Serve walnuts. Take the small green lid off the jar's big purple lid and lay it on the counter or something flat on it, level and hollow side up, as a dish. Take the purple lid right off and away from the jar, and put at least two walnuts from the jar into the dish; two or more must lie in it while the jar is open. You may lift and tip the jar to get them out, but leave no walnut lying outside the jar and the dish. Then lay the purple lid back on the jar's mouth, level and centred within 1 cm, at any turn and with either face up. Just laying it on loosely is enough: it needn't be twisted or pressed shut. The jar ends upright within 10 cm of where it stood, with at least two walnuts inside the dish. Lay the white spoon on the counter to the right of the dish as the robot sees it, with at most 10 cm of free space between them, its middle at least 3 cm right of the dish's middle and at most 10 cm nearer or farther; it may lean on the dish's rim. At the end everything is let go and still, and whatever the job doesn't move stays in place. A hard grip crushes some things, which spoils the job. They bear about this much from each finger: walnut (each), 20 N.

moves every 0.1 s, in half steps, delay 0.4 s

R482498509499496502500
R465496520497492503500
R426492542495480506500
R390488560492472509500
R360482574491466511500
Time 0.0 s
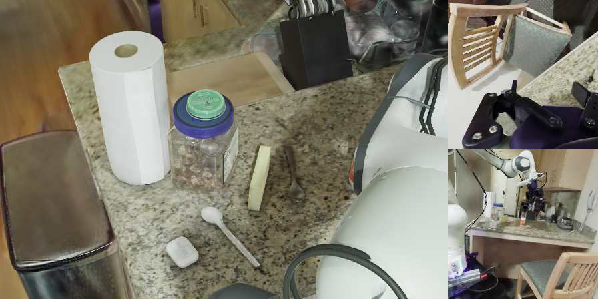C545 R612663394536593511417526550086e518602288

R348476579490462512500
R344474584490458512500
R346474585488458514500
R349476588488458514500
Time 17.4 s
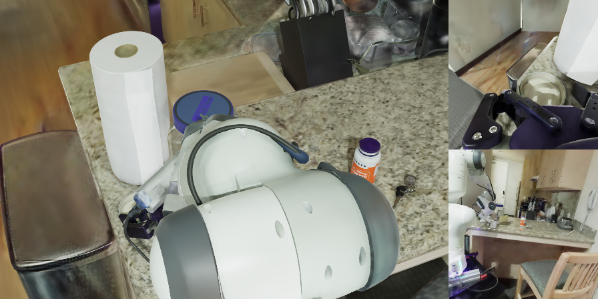C545 R459723438431549553560500580086e514607325

R522426480484498476500
R520428488479496469500
R521436497479498469500
R520420507475496464500
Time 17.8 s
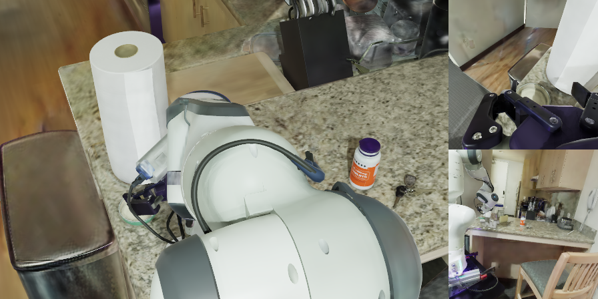C545 R462708438432555548557499582086e515604315

R519426508477496468500
R526410516471498460500
R527432515474502468500
R535412527468504457500
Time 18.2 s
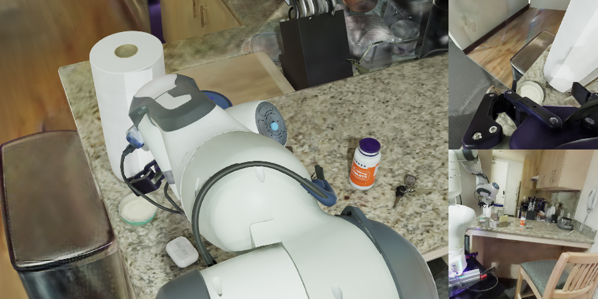C545 R465697437440570540553498585086e516603307

R556424549459520453500
R575432576451538446500
R588466604453558453500
R593500622457572461500
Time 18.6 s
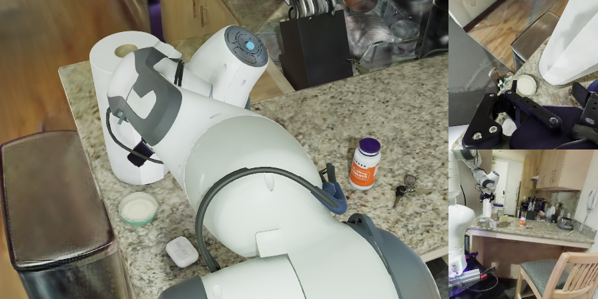C545 R468685438454584529550498587086e516603306

R586524621463572469500
R578532612468568473500
R559524591475554480500
R543514573483542483500
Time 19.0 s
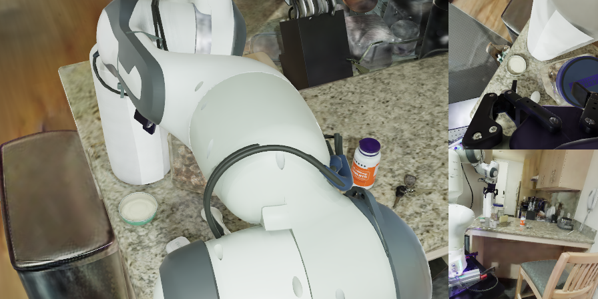C545 R478674444480597515564501577086e516605316

R523504550490528487500
R510498532495518491500
R503494518496510492500
R504494511499506492500
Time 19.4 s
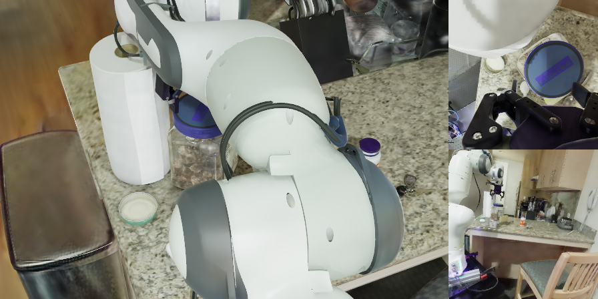C545 R490678457495600503584503554086e517612336

R504496508499506492500
R505500507499506492500
R503502505499504494500
R503504505
